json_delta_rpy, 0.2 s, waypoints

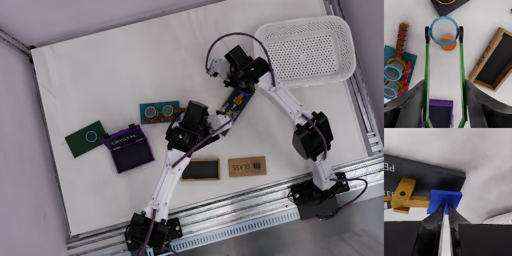R 419 -138 53, 10 13 -99, 82 -58 0, 0. L 298 71 147, 9 -36 -93, -98 -19 -2, 50. Camera 219 108 1322, 8 -2 -100, -26 -97 0

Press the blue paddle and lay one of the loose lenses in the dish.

{"right": {"position": {"x": -0.1, "y": 0.9, "z": -0.6}, "rotation": {"roll": 0.4, "pitch": 0.2, "yaw": 0.0}}, "left": {"position": {"x": 6.4, "y": -22.9, "z": -29.9}, "rotation": {"roll": 1.1, "pitch": 0.6, "yaw": 0.1}, "grip": 0.45}}
